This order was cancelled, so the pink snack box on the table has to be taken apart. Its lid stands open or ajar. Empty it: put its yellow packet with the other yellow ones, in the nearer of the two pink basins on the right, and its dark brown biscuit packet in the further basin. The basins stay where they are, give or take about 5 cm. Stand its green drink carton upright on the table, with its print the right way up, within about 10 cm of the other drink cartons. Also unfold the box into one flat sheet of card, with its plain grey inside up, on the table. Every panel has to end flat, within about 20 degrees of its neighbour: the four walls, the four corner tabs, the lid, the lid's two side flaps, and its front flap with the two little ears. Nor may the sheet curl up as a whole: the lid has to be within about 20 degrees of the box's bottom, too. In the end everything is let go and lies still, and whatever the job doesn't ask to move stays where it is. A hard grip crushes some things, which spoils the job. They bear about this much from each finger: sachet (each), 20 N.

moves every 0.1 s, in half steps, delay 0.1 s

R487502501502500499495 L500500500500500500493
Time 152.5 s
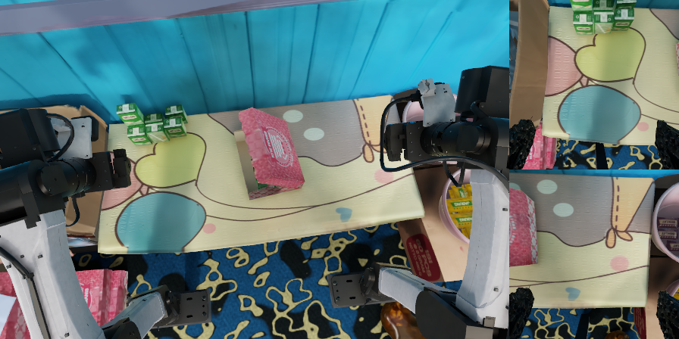C569 R575645323492587549599500515094 L425640307496590544599497515094

R474504505501500497495 L497500499500500500493
R440512510503500493485 L497500499500500500487
R410514515506500491487 L494500499500500500491
R381520522509502487476 L494500499500500500486
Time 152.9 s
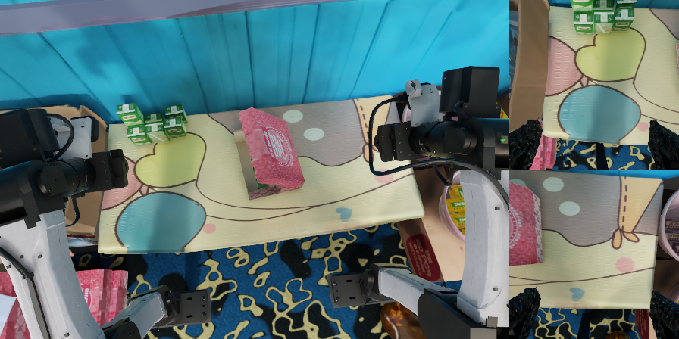C569 R565648323491588547598499521077 L425640307496590544599497515080

R372516527512508485482 L494500499500500500491
R367518538514514484474 L496500500500502500487
R367524545514518484482 L496500500500502500491
R367518548516518485473 L496500500500502500486
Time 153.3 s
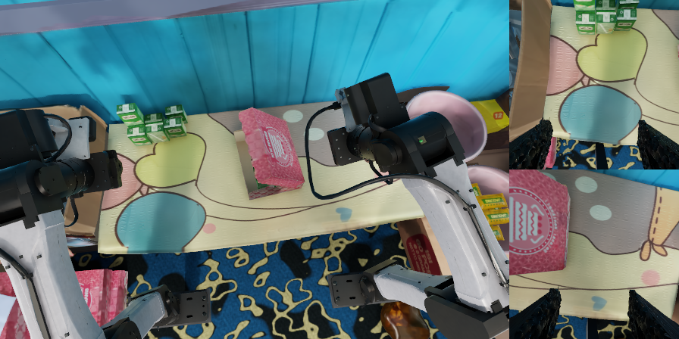C569 R540655325496589546595490529044 L424640307496590544599497516063

R365502549523518488482 L496500500500504500491
R361496546524516489473 L497500502500504500488
R360498545523514488481 L497500502500504500492
R370518534522514486482 L499500503500504500495
